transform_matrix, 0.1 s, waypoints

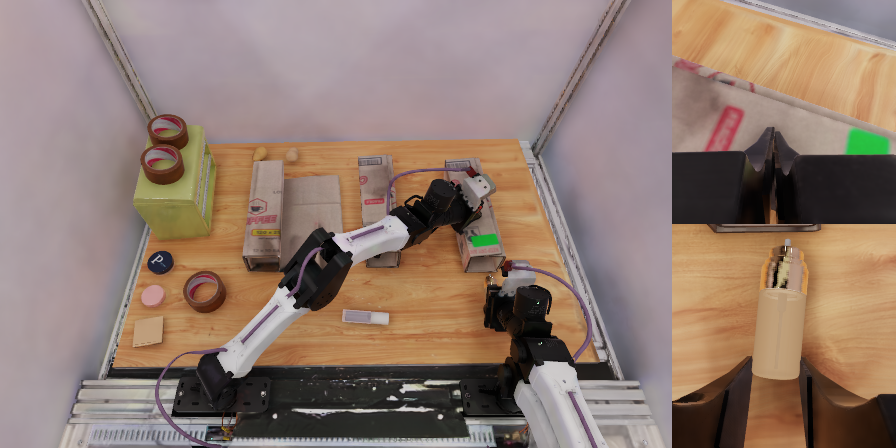R 197 -312 28, 76 -2 -64, -1 -100 1, 34. L 408 -289 113, 38 -89 -27, -92 -39 0, 0. Camera -177 42 951, 55 2 -83, 1 -100 -2
right matrix: 0.644 -0.009 0.765 0.197 0.003 -1.000 -0.015 -0.312 0.765 0.012 -0.644 0.028; gripper: 0.034
left matrix: 0.101 -0.921 0.377 0.408 -0.247 -0.390 -0.887 -0.289 0.964 -0.003 -0.267 0.113; gripper: 0.000

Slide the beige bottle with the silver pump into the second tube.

right matrix: 0.595 0.017 0.803 0.209 0.007 -1.000 0.015 -0.307 0.804 -0.003 -0.595 0.041; gripper: 0.000
left matrix: 0.134 -0.919 0.370 0.404 -0.284 -0.393 -0.874 -0.286 0.949 0.012 -0.314 0.097
